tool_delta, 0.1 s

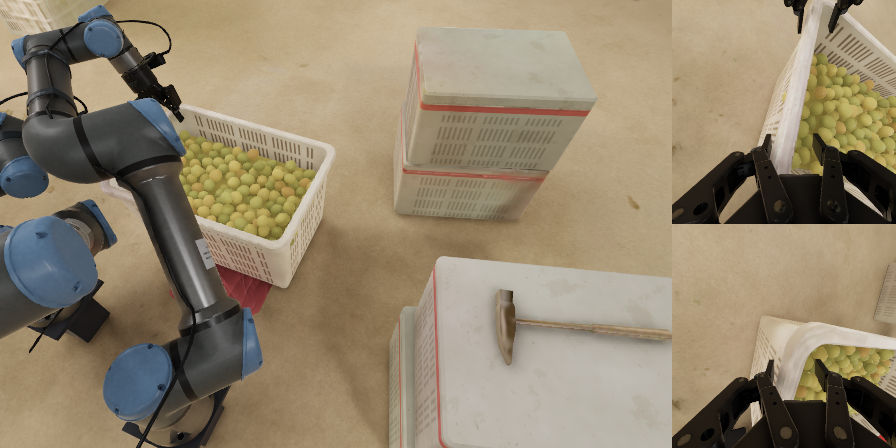R -478 798 928, 39 90 -20, 91 -41 -8, 56. L -559 792 720, 41 83 37, 91 -41 -9, 56. Camera 1073, 0 82 57, 100 0 0

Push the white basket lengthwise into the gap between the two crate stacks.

R500503498500500500501 L500500500500500500499
